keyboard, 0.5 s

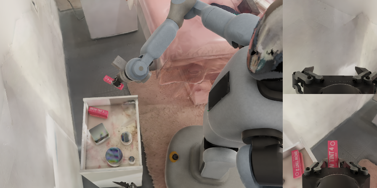R -146 1044 624, -44 85 29, 51 -4 86, 26. L -117 825 58, -88 29 38, 40 -1 92, 103. Camera 1224, 0 88 47, 100 0 0

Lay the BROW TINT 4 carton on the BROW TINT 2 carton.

R> a75 f58 s93 i1 q14 x11
